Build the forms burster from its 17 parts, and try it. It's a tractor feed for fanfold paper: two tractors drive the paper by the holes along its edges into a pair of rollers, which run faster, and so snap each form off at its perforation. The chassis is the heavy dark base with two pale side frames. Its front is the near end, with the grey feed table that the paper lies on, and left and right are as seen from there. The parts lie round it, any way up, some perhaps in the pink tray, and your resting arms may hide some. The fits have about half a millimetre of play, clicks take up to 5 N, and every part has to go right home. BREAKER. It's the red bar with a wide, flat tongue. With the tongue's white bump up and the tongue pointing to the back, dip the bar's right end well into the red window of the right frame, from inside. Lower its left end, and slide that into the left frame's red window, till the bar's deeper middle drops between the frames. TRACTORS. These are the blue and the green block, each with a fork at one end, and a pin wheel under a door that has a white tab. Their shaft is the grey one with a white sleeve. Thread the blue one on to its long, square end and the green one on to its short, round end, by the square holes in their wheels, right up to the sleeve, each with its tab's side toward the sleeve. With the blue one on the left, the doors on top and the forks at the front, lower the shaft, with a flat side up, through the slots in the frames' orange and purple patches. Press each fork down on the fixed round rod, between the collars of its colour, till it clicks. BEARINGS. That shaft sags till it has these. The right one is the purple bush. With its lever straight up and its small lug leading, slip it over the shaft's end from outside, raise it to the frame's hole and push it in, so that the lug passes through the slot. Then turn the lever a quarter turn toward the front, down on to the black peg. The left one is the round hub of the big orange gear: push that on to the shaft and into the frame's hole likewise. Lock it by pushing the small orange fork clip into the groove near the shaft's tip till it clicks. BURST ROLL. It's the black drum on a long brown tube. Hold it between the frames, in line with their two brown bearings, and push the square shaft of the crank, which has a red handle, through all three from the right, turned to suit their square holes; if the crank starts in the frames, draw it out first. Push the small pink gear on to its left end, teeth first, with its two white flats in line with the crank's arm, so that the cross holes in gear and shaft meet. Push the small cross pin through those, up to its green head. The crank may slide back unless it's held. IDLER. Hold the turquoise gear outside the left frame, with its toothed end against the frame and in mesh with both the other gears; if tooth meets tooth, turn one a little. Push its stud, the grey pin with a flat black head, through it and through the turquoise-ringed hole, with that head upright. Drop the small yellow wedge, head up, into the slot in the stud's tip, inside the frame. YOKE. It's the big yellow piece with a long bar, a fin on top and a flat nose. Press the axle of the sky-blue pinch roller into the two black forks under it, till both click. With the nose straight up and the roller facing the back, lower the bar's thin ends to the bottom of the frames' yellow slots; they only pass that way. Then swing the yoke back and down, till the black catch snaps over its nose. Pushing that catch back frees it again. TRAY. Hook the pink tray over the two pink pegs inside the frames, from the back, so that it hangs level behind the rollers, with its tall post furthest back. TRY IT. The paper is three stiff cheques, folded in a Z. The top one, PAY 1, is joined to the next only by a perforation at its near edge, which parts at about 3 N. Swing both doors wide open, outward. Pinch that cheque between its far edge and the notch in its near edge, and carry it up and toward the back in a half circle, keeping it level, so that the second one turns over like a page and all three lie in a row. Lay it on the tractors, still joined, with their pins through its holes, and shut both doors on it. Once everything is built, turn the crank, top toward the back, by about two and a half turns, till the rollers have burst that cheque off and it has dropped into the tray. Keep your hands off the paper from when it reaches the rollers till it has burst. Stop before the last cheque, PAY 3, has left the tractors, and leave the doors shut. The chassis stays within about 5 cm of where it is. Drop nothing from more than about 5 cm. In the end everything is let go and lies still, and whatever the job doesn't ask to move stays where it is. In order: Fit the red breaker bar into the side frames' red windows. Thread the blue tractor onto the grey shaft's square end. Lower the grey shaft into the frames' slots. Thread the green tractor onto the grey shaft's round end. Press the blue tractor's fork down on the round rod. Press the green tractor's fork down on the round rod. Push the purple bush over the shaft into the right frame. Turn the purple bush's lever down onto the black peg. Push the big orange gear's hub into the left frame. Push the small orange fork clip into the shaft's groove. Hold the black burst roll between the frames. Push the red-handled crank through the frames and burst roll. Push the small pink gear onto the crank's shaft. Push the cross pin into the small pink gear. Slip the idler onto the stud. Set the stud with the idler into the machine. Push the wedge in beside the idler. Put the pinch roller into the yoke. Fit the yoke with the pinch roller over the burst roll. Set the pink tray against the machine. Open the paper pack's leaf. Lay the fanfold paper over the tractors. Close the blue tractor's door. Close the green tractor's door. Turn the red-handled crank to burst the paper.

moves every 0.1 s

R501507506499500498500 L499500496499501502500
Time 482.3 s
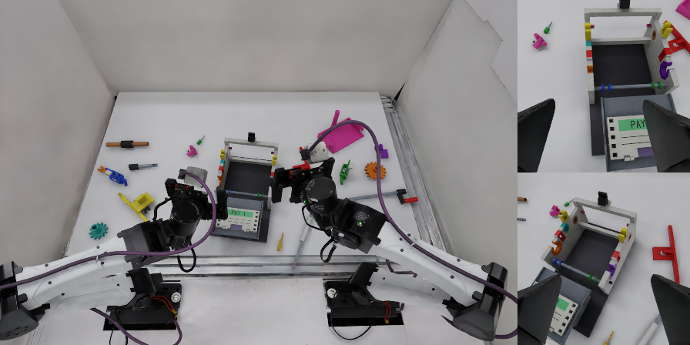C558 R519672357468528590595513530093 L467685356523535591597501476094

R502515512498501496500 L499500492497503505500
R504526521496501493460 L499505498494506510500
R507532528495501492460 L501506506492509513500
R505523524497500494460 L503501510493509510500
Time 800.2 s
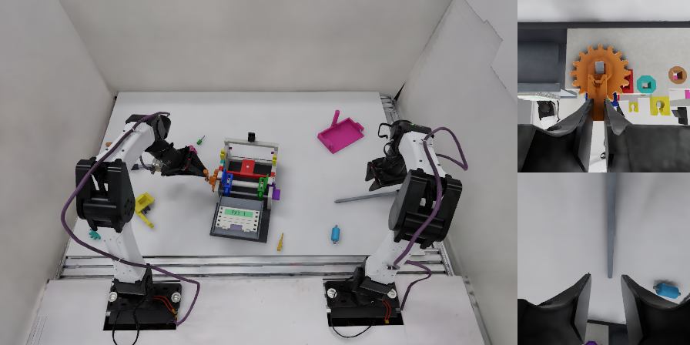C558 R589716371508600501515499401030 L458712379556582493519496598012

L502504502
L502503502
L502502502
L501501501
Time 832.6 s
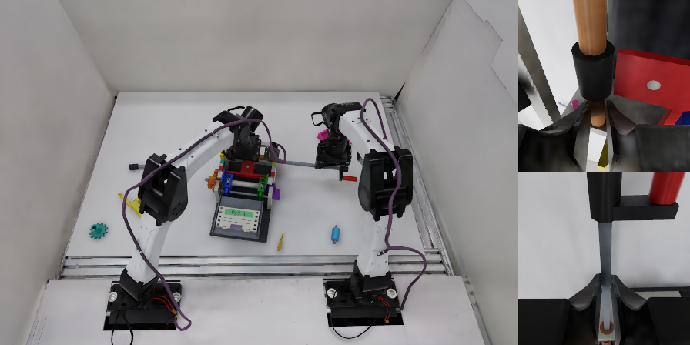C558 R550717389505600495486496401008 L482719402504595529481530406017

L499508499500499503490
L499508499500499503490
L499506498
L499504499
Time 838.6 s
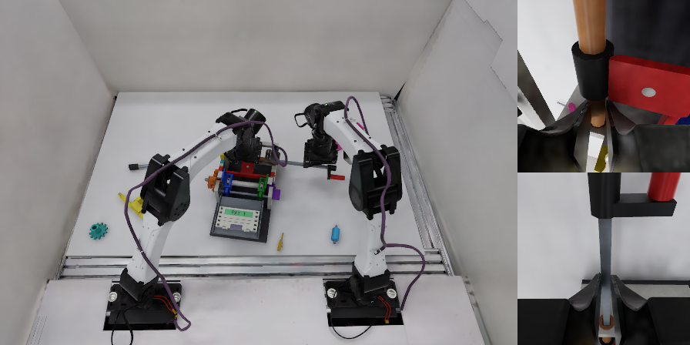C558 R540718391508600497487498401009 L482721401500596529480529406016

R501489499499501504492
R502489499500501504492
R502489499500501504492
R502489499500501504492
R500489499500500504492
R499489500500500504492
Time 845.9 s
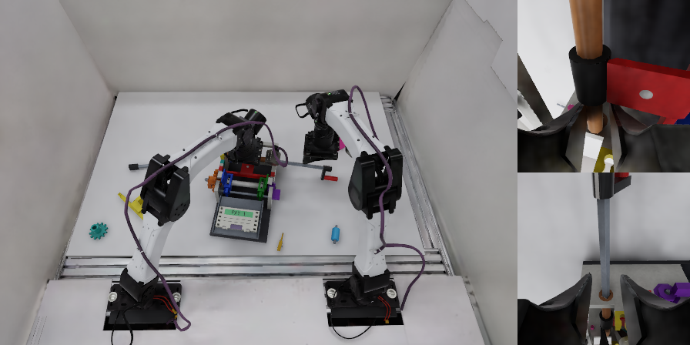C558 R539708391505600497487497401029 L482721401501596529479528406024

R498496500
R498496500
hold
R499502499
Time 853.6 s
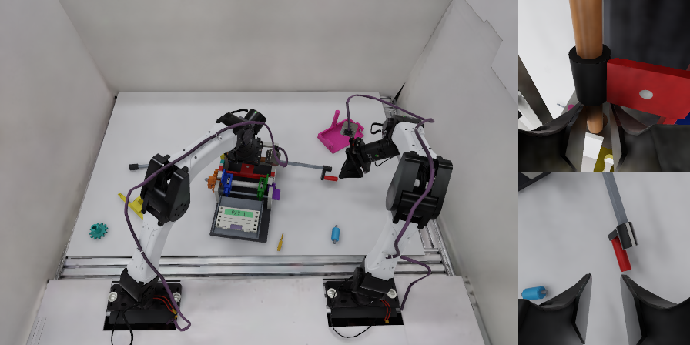C558 R564712384425564515539524589029 L482721401501596529479528406024

R499491511530484506500
R499491511531485506500
R499490512531486505500
R499492511531487505500
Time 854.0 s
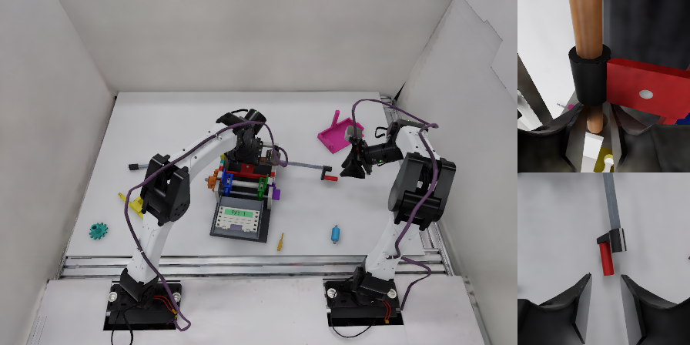C558 R565712386420557520526502597029 L482721401501596529479528406024

R500492512532487505500
R496497510525490504500
R493500508518493503500
R490503506511496503500
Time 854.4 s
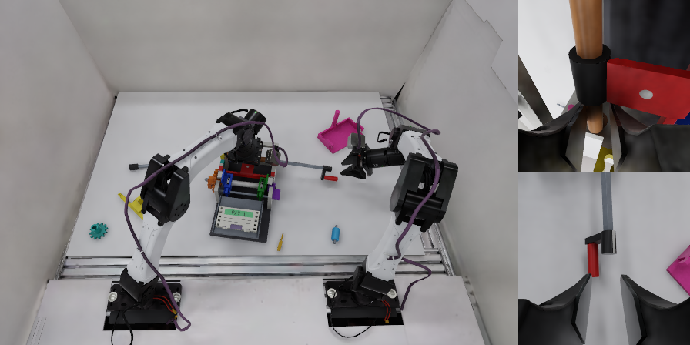C558 R565713388417551524518483597029 L482721401501596529479528406024

R490502506508497502500
R489501506506498502500
R489501505505498502500
R488502503504498503500
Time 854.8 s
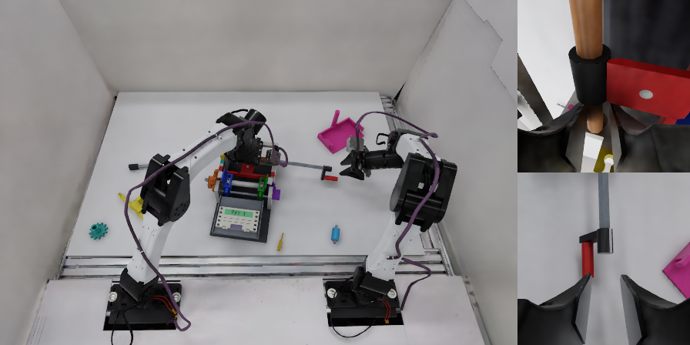C558 R565715389418550526517478596029 L482721401501596529479528406024

R488501502503498503500
R489499502502498503500
R491497501501499503500
R491496500501499503500
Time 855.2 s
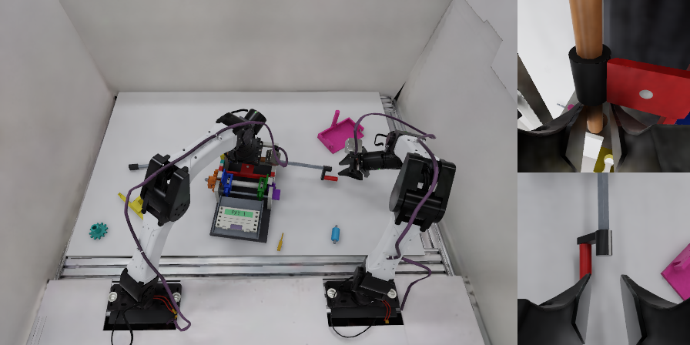C558 R564716390417550527517476596029 L482721401501596529479528406024

R491497500500499503500
R491496499500499503500
R492496499
R495497499
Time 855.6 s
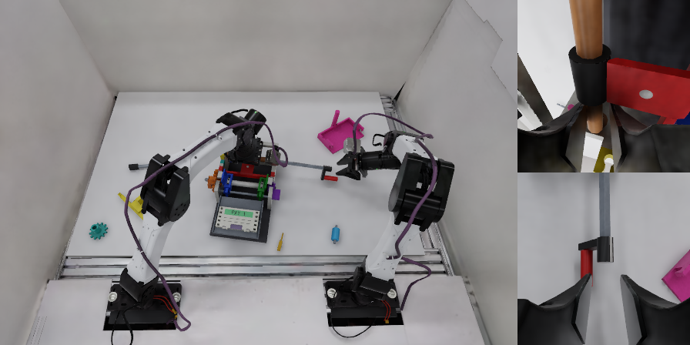C558 R562716390416548526516477596029 L482721401501596529479528406024

R498498499
R500498500
hold
hold
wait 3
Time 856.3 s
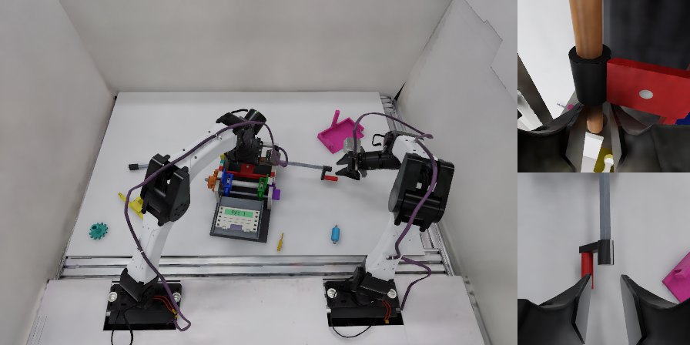C558 R562715390416547526517477596029 L482721401501596529479528406024

hold
R497502501
R494503502
R490505502
R488506503
R492505503
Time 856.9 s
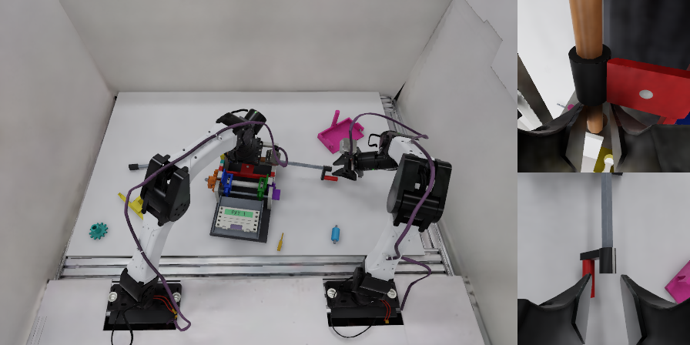C558 R559716390416547526516477596029 L482721401501596529479528406024

R494504504
R495504504
R494504503501501500500
R492505502
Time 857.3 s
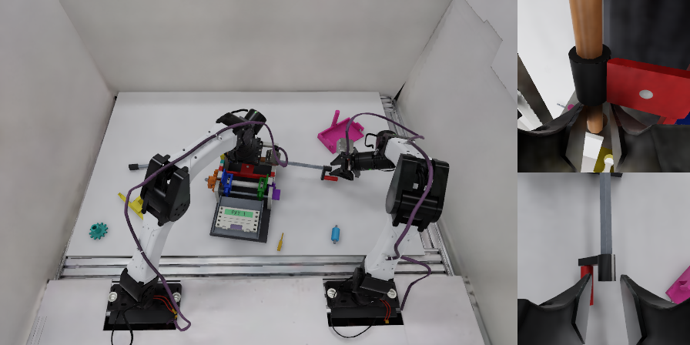C558 R557717391416547526517477596029 L482721401501596529479528406024

R492505503
R493504504
R496503504
R498501503
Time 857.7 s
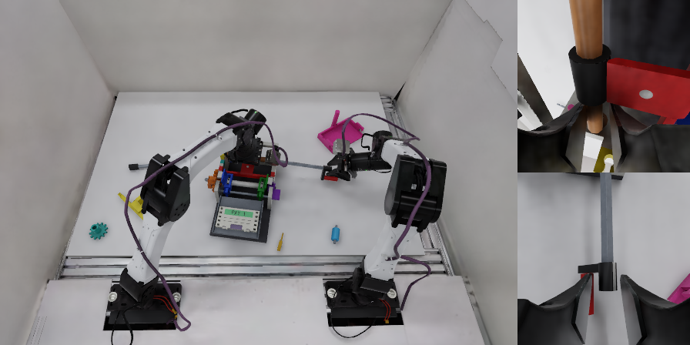C558 R555718391416547527517476596029 L482721401501596529479528406024

R500501502
hold
hold
hold
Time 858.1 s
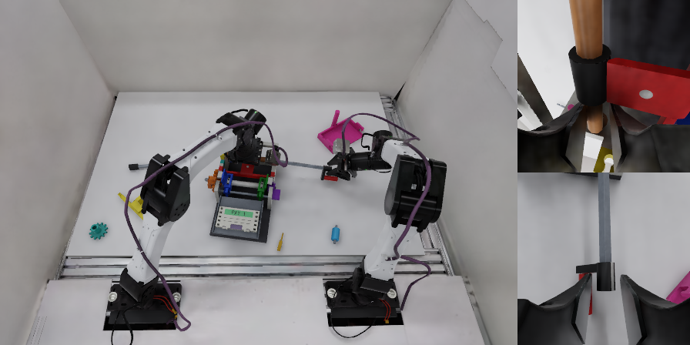C558 R555718391416547527517476596029 L482721401501596529479528406024

R500501500501500499470
R500501500500500499470
R500501500500500499482
R500501500500500499483
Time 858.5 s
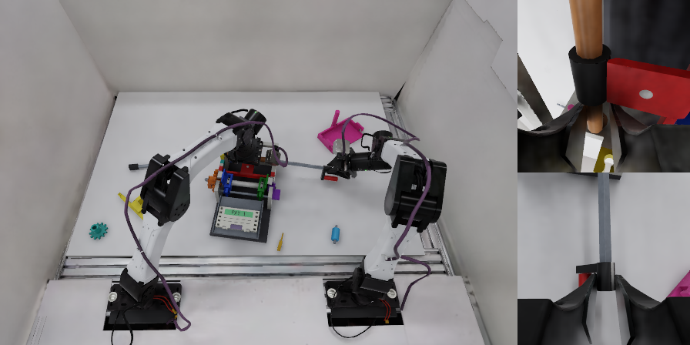C558 R555718391416547527517476595017 L482721401501596529479528406024

R500501500500500499483
R500501500500500499483
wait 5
R500499500501500498490
R500496500502500497490
R500494499503500496490
R501494499504501495490
R501494498504501496490
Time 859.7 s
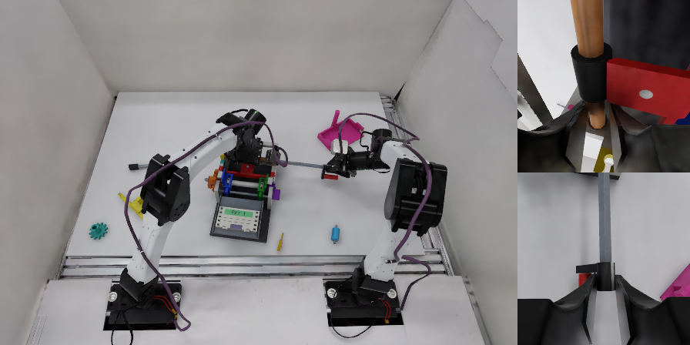C558 R555717391418550529516471594018 L482721401501596529479528406024

R501494498503501496490
R499496499503501497490
R497498500503501498490
R495499500503501499490
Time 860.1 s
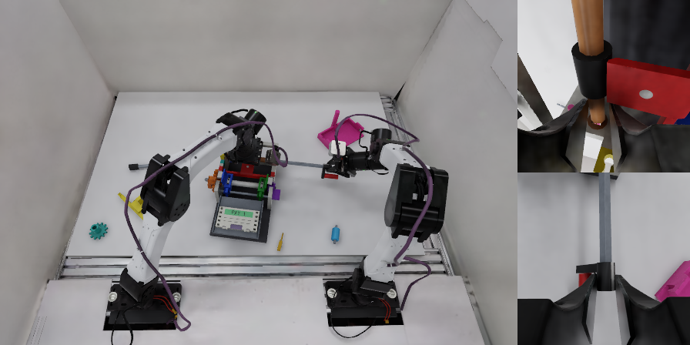C558 R554715391420552531516467593018 L482721401501596529479528406024

R494500501503500500490
R493500502503500500490
R493501502504500501490
R492500502504500501490
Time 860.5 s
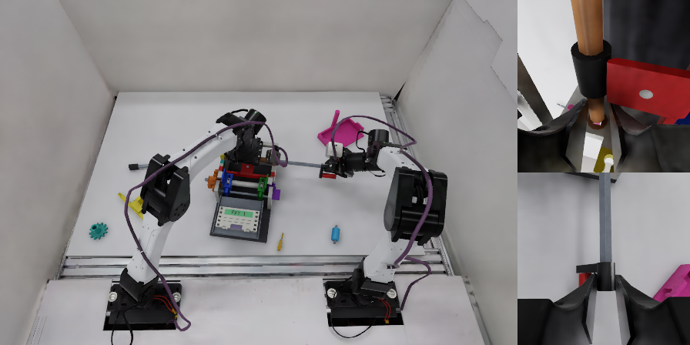C558 R553715391421551533515464592018 L482721401501596529479528406024

R492500502504500501490
R491500503504500500490
R492500503504500500490
R495499502503500500490
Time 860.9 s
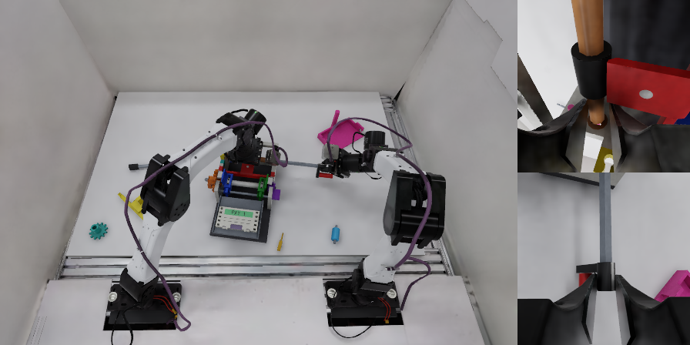C558 R550715391421550536515460590018 L482721401501596529479528406024

R498500502
hold
hold
hold
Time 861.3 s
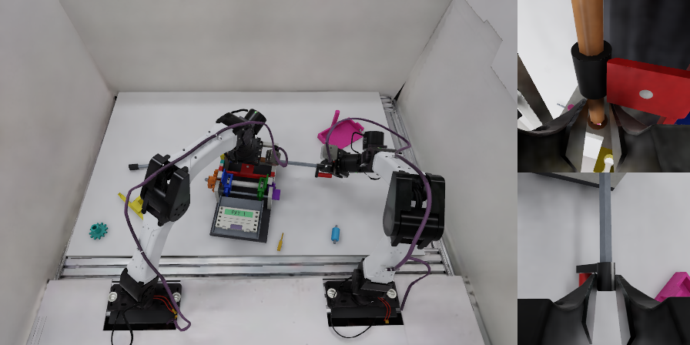C558 R549715391421550536515459590018 L482721401501596529479528406024

hold
R498500501502500501490
R495500501504500500490
R493500502506500500490
R490499502507500500490
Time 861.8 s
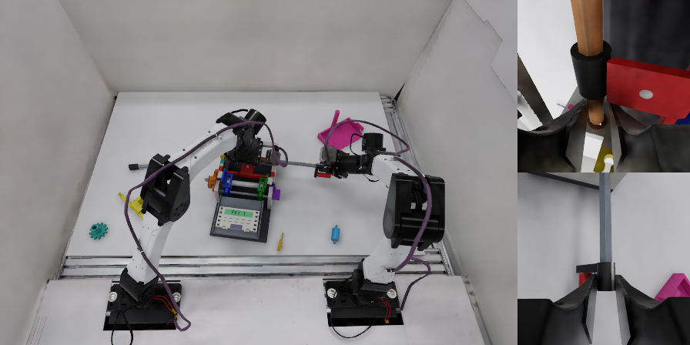C558 R548715391421549538515456588018 L482721401501596529479528406024

R490499503507500500490
R489499503507500500490
R488499503507500500490
R489499503507500499490
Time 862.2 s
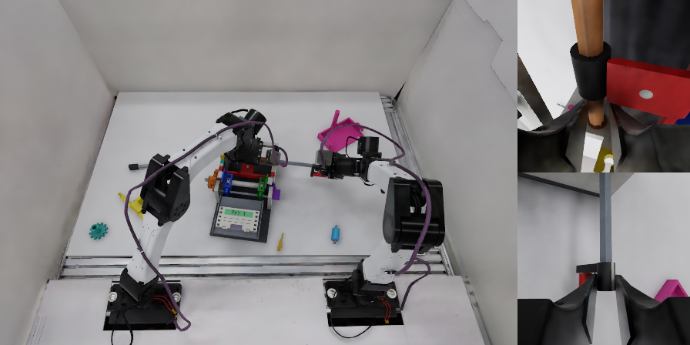C558 R545716392422546541515450585018 L482721401501596529479528406024

R490498503507500499490
R490499503507500499490
R490499503507500499490
R490499503506500499490
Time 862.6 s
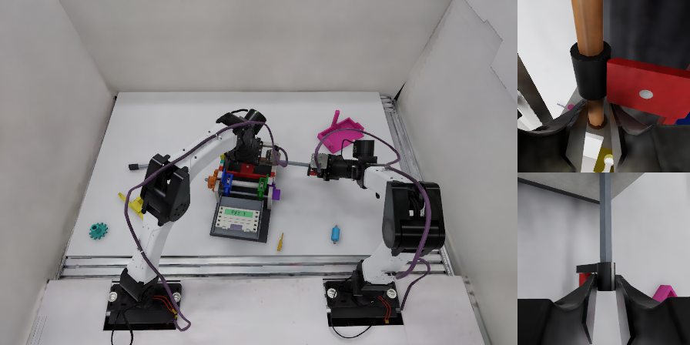C558 R543715392422545544515445582018 L482721401501596529479528406024

R490499503506500499490
R490499503506500499490
R491499502507500500490
R491499502507500500490
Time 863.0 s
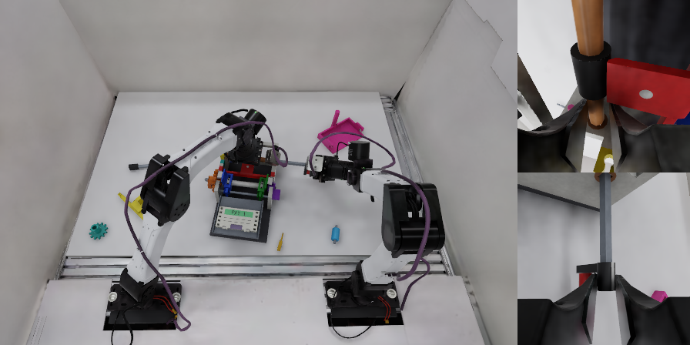C558 R540715392423543547514439578018 L482721401501596529479528406024

R490499503507500499490
R489499503507500499490
R489499503506500499490
R490499502505500500490
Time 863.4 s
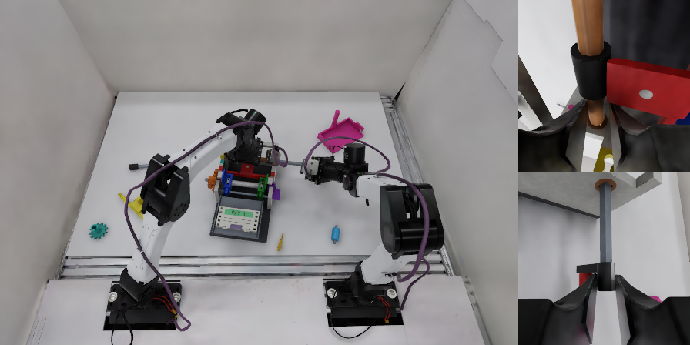C558 R537715393423540549513434574018 L482721401501596529479528406024

R490499502504500500490
R490499503504500500490
R489499503505500500490
R489499503505500500490
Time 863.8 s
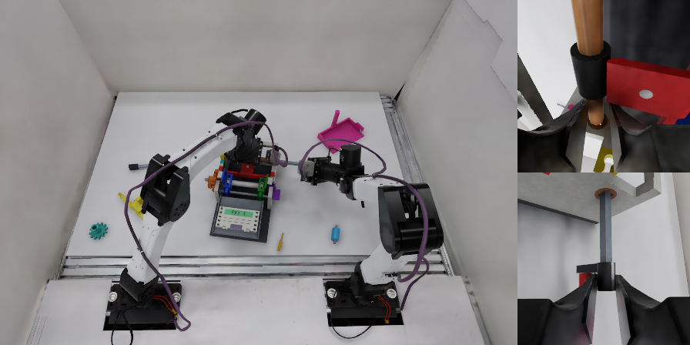C558 R534715393423539551513432572018 L482721401501596529479528406024

R489499503505500500490
R489499503505499500490
R489499503505499500490
R491500503504499501490
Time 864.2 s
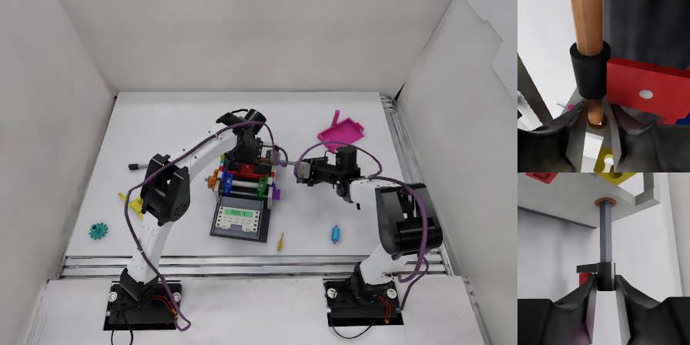C558 R532715393424538553513429569018 L482721401501596529479528406024

R493500503
R495500503
R495500503
R495500503
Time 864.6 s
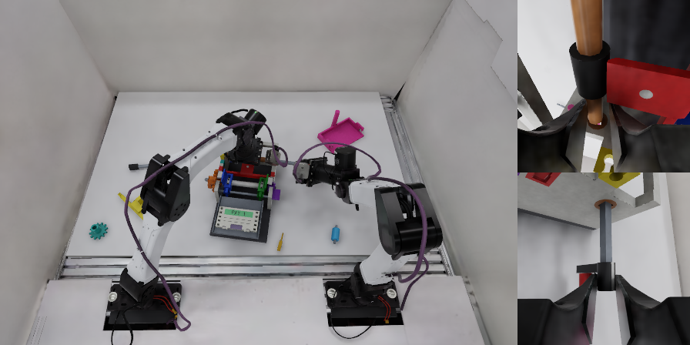C558 R531715393424538554513428569018 L482721401501596529479528406024

R495500503
R496500503
R498499502
hold
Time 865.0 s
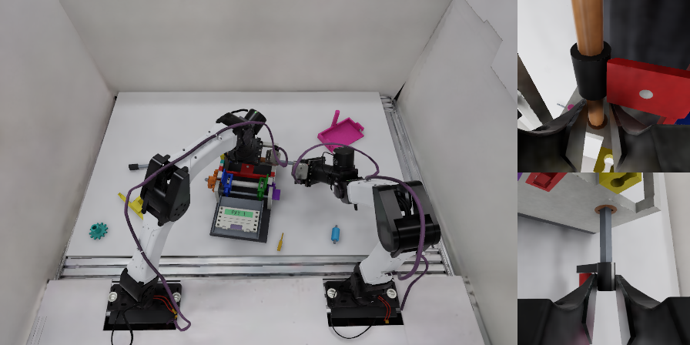C558 R530715394423536553513428568018 L482721401501596529479528406024

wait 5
R499499501
R497499501
R496499501
R495499502
R494499502
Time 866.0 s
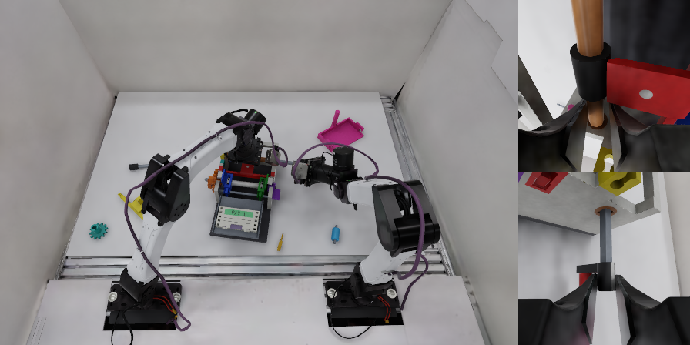C558 R530715394423536553513428568018 L482721401501596529479528406024

R493499502
R492499502
R492498502
R492499502
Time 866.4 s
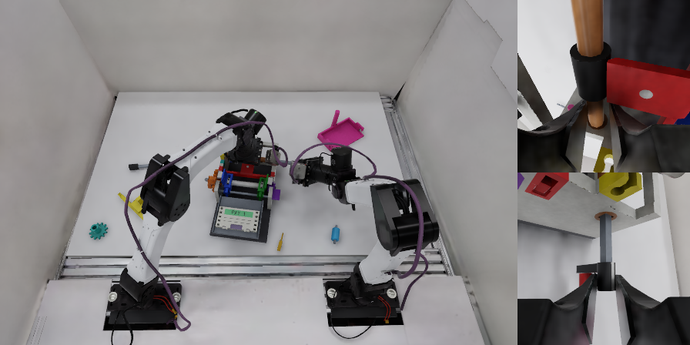C558 R528715394423536553513428568018 L482721401501596529479528406024

R492499502
R492498502
R491498502
R491498502
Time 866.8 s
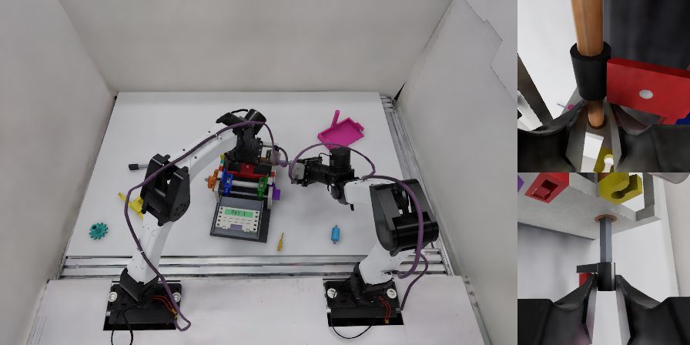C558 R528715394423536553513427567018 L482721401501596529479528406024

R492498502
R493499502
R493499502
R494499502
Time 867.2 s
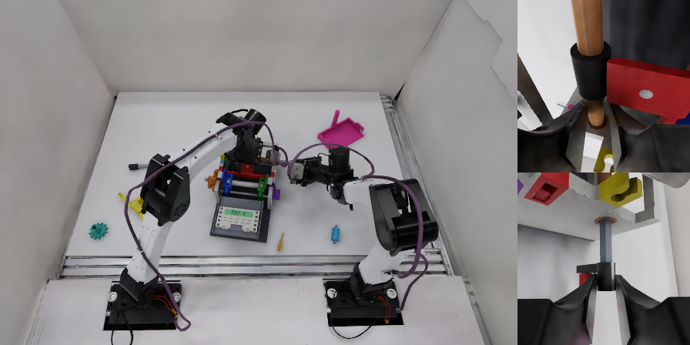C558 R527715394423536553513427567018 L482721401501596529479528406024

R494499502
R500500500
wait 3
R500499500498500500490
R499498499496500500490
R499498499493500501490
R498498499491500501490
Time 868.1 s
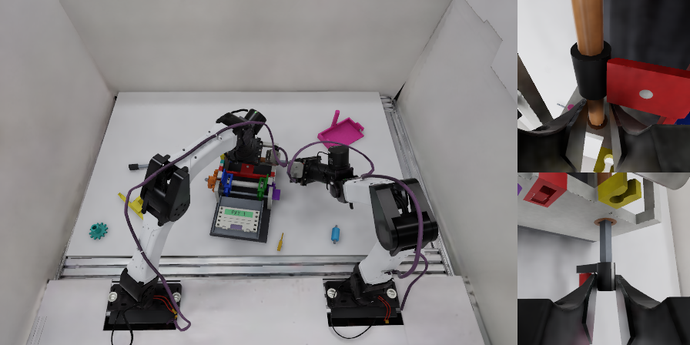C558 R527715394423537553513428568018 L482721401501596529479528406024

R498498499495500501490
R498498499500500500490
R498498499507500499490
R497498499511500499490
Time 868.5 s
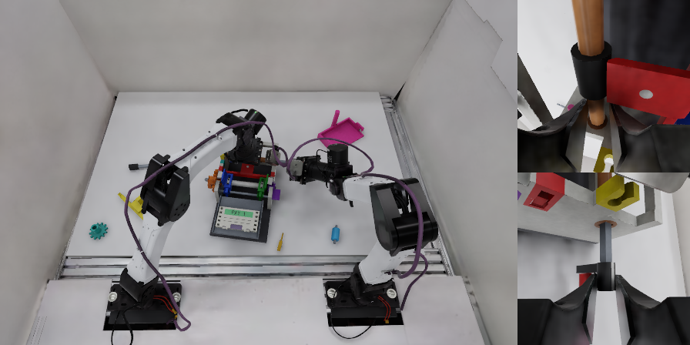C558 R526715394423538551513430570017 L482721401501596529479528406024

R497499499513501499490
R497499500514500499490
R497498500508500499490
R496498500502500500490
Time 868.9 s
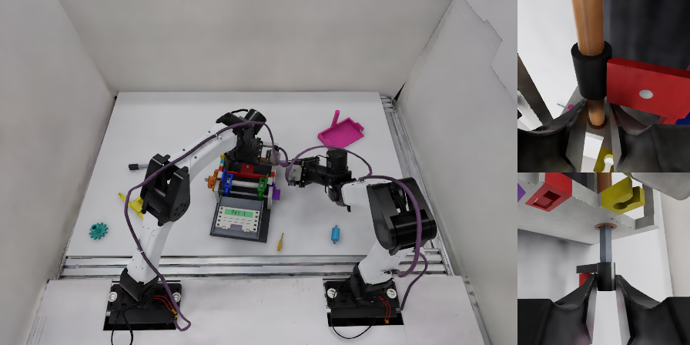C558 R525715394423534554512424564017 L482721401501596529479528406024

R496498500497501500490
R496498500495501500490
R497498500495500500490
R498498500496500500490
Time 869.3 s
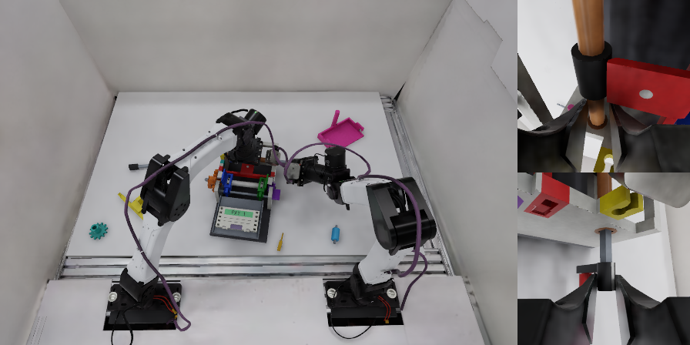C558 R524715394423536553512427567017 L482721401501596529479528406024

hold
hold
hold
hold
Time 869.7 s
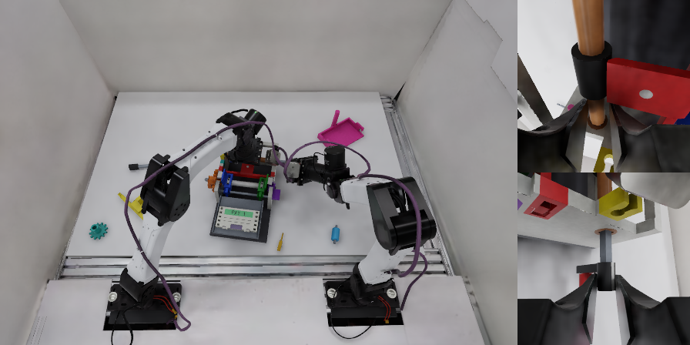C558 R524715394423536553512428568017 L482721401501596529479528406024

hold
hold
hold
hold
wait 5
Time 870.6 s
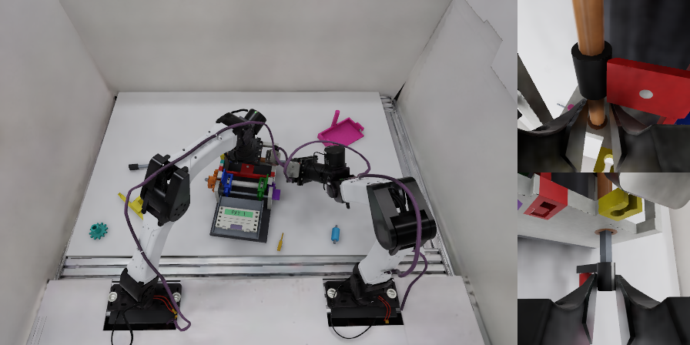C558 R524715394423537552512428568017 L482721401501596529479528406024

hold
R501499500 L499493499
R501499501 L499485498
L498479497
L498471498
L497467498
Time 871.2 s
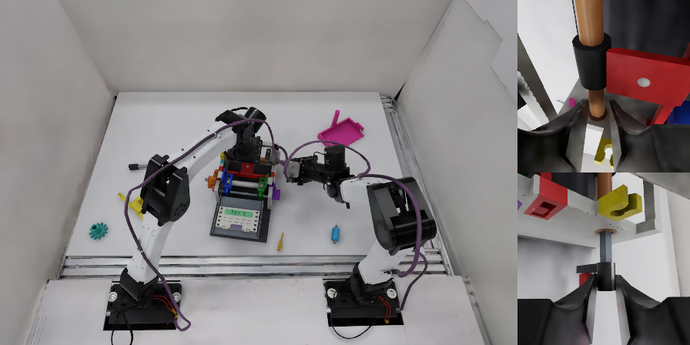C558 R524715394423537552512428568017 L482718400501596528479527406024

L495466498
L491466495
L489464494
L498461488
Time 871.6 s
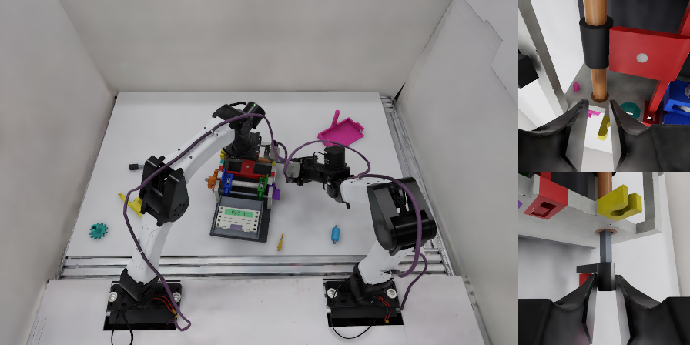C558 R524715394423537552512428568017 L480712399500596527479527406024

L510458484
R497500502 L519457479501500498525
R493500502 L523460472499499498525
R490500502 L504469477495497496518
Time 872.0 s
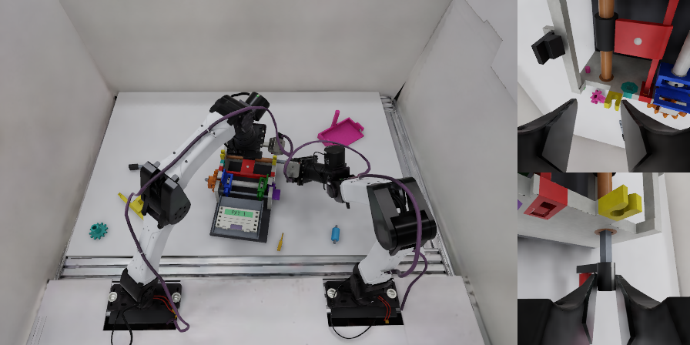C558 R524715394423537552512428568017 L486697395504595532479532408048

R488500503 L481481485491494495500
R486500503 L466493493488493495500
R485499503 L457490500489493492500
R484500503 L458483502492494489500
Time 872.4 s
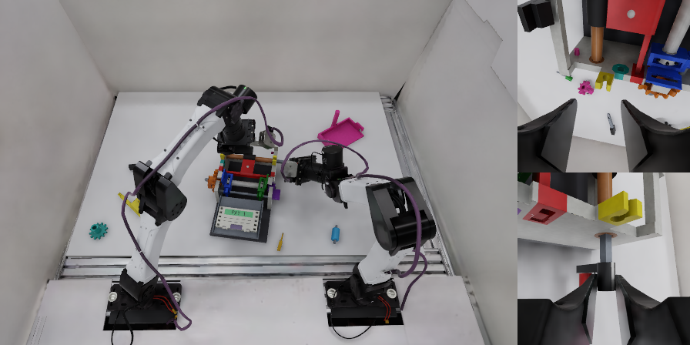C558 R523715395424538553512428568018 L476696395505597523488523404048

R483499503 L461477501494496487500
R484499503 L475479497496499489500
R484499503 L475482495497500489500
R483499503501499502490 L474484495497501488500
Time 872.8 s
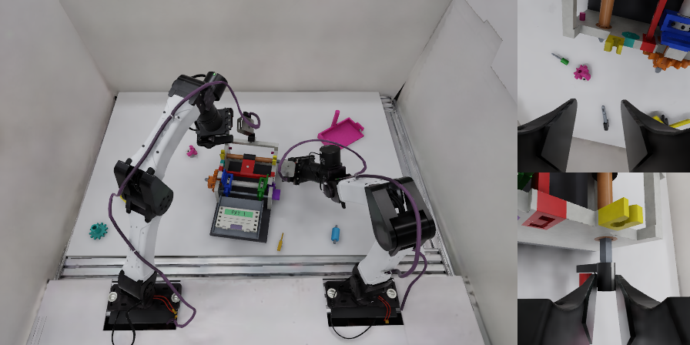C558 R522715395425539554512428568018 L464691397512597520496521402048

R482499503501498503490 L469484496497500486500
R483499503501498503490 L475485498498500488500
R483499503501498503490 L472488498498500487500
R484499503502498503490 L474491496498501486500
